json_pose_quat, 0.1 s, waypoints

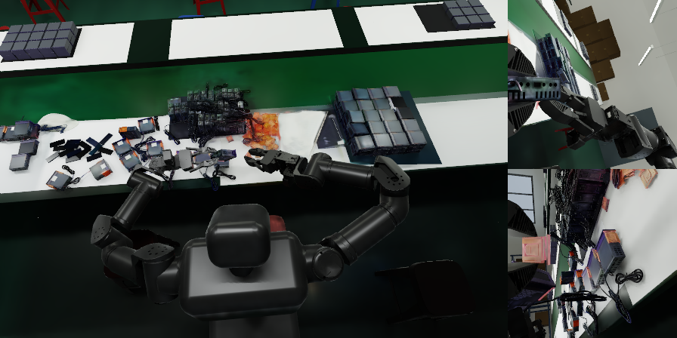R 490 -43 189, 55 72 -43, -79 62 3, 28. L 484 95 220, 10 -99 0, -94 -10 -31, 28. Camera -140 -38 1232, 48 -2 -88, -8 -100 -2
{"right": {"position": [0.490, -0.043, 0.189], "rotation": [0.475, -0.361, 0.763, 0.246], "gripper": 0.028}, "left": {"position": [0.484, 0.095, 0.220], "rotation": [0.384, 0.443, -0.552, 0.593], "gripper": 0.028}}

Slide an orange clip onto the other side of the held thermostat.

{"right": {"position": [0.482, -0.022, 0.209], "rotation": [0.475, -0.471, 0.685, 0.289], "gripper": 0.000}, "left": {"position": [0.484, 0.094, 0.219], "rotation": [0.384, 0.443, -0.551, 0.594], "gripper": 0.000}}
